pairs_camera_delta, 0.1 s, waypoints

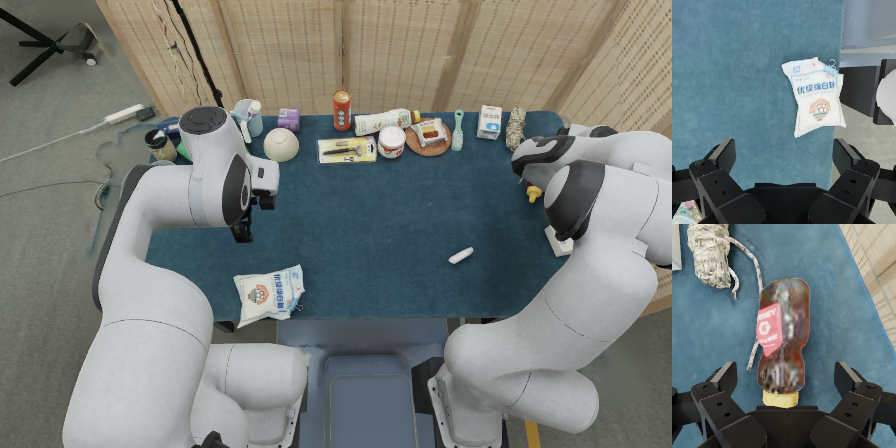R 625 -150 1158, 15 9 98, 93 32 -17, 85. L -189 -8 866, 2 45 89, 0 89 -45, 85. Camera 1088, -2 -42 -91

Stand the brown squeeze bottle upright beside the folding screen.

R: position x=+2 y=-5 z=+3 rotation rx=+0.9 ry=-0.3 rz=-0.7
